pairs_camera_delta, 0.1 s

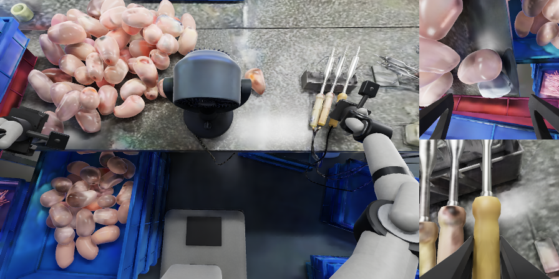R 473 -120 732, 21 -44 87, 93 37 -3, 25. L -505 -19 594, -29 5 96, -28 95 -14, 75. Camera 705, -2 -33 -94

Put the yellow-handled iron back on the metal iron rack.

R: position x=+2 y=+2 z=+7 rotation rx=+0.3 ry=+0.5 rz=-0.3 grip=-15 | L: position x=+0 y=+0 z=+0 grip=+1
